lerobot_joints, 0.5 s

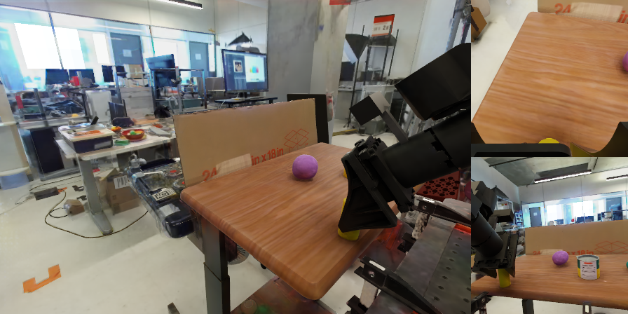R joints 16 97 46 10 0 0, 395 114 33, 74 20 -65, 27 -96 0, 53. Camera 260 439 240, 75 -57 -33, -61 -80 -1
{"j1.pos": 16.2, "j2.pos": 96.8, "j3.pos": 46.3, "j4.pos": 10.2, "j5.pos": 0.5, "j6.pos": 0.4, "grip.pos": 72}

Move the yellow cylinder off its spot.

{"j1.pos": 16.3, "j2.pos": 96.4, "j3.pos": 46.2, "j4.pos": 10.7, "j5.pos": 0.5, "j6.pos": 0.3, "grip.pos": 15}
